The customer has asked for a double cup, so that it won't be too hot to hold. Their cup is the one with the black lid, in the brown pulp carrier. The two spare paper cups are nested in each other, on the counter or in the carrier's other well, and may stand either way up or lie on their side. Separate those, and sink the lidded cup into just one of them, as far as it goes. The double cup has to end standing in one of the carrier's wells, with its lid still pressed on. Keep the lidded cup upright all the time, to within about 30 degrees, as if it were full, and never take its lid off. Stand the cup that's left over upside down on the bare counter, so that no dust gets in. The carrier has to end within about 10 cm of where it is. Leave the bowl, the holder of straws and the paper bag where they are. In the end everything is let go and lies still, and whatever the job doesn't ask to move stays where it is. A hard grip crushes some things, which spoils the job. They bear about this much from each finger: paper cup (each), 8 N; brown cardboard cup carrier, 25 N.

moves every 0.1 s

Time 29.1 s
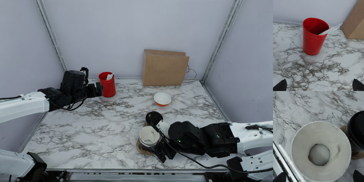C540 R523632325444569546563500578094 L445611387518546587597478492094

R495499505
R495499505
R496500505
R496500504
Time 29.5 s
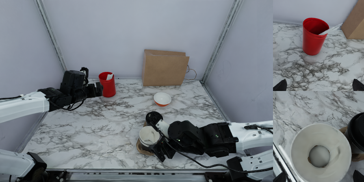C540 R522632326444569546563500578094 L445611387518546587597478492094

R497499503
R498499501
hold
hold
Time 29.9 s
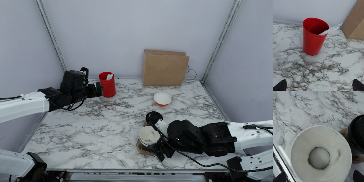C540 R521632326443568546563500578094 L445611387518546587597478492094

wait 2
R500500501
R499500503
R495499507
R491499509
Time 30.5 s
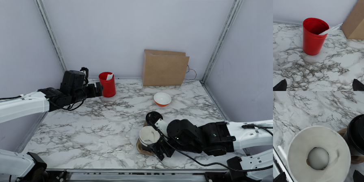C540 R521633327444569546563499578094 L445611387518546587597478492094

R490497508
R488492507
R486487506501499504500
R484486507501499504500
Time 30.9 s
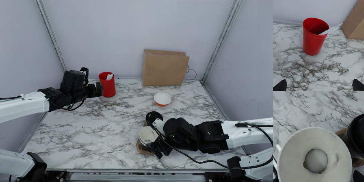C540 R520635329446570546563498578094 L445611387518546587597478492094

R484488507501499504500
R485489507501499503500
R487489506501499503500
R489488504501499503500
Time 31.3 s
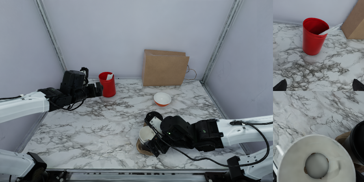C540 R518635331445570545563498578094 L445611387518546587597478492094

R491488503501499503500
R493488502501500503500
R493488502501500503500
R493488502501500503500
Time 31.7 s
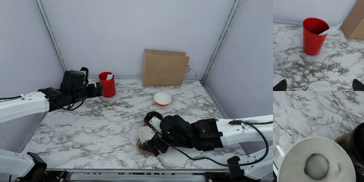C540 R517634331445570545562498578094 L445611387518546587597478492094

R493489502501500503500
R494491502
R497495501
hold
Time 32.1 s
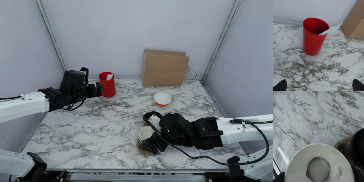C540 R516632332443568546562499578094 L445611387518546587597478492094

hold
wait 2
R501500500500500500492
R501500500500500500492
R501500500500500500495
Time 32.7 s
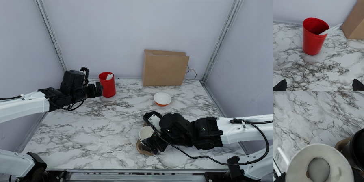C540 R515632332443568546562499578088 L445611387518546587597478492094

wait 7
R500493500
R500486499
R500474499
R500464498
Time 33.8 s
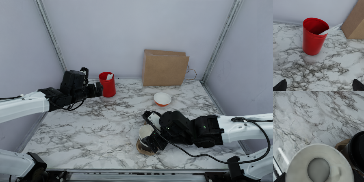C540 R515628332443568546562500578088 L445611387518546587597478492094

R502459498
R504460497
R506464496
R508467496499500497500
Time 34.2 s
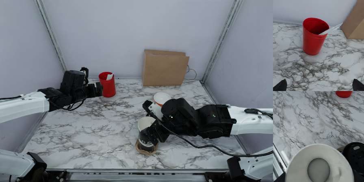C540 R513614332441566546562501578088 L445611387518546587597478492094

R508468496499500496500
R508467495499500496500
R507461497497501499500
R505458499496501501500
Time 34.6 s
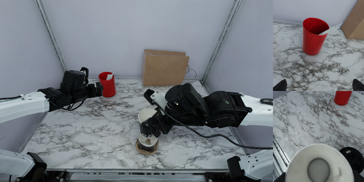C540 R514600332439564547562502578088 L445611387518546587597478492094

R502456506490503509500
R499455513485505515500
R495468517480506521500
R490480516478505525500
